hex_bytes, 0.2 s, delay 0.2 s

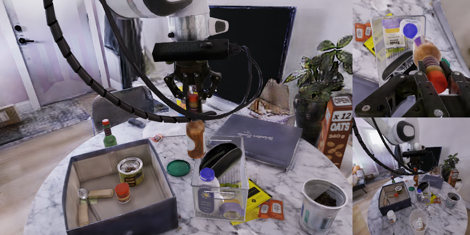R 29 265 545, 3 100 -1, -98 3 20, 26. Camera 589, -3 47 88, 100 6 0

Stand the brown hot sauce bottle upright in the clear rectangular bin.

7CF7BF84A7F28037EFFFE
